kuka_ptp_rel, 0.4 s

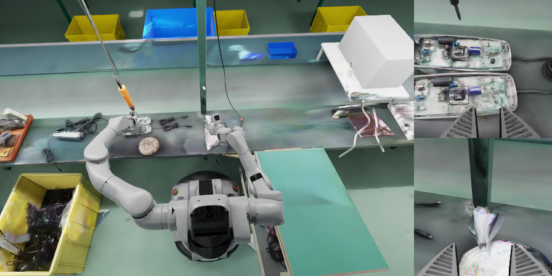R joints -61 -13 -22 -103 50 -68 -37, 681 -59 67, 72 16 -67, 22 -98 0, 67. L joints -6 57 114 -71 -118 37 21, 681 417 30, 47 5 -88, 11 -99 0, 29. Camera -179 12 1275, 53 -2 -85, -5 -100 0

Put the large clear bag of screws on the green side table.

R: PTP_REL {A1 1.82, A2 -0.42, A3 -2.65, A4 4.99, A5 -1.77, A6 4.12, A7 2.68}
R: GRIP(67.4)
L: GRIP(30.3)
